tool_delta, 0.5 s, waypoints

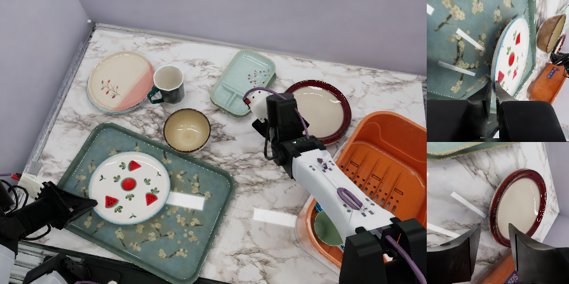R 197 689 316, 13 71 70, 68 -58 46, 51. L -312 683 106, 40 70 59, 61 -69 40, 7. Camera 751, -1 93 36, 100 1 0

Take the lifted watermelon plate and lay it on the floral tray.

R475502543500498499499 L506491512496501509493
